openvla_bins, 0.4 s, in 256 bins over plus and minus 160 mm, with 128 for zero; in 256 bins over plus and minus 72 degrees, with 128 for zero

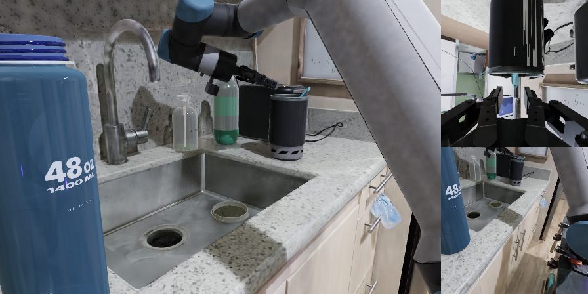R 132 -173 824, 94 29 20, -12 -25 96, 30. Camera 410, 0 -97 -26

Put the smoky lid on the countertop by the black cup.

100 208 118 123 114 169 61
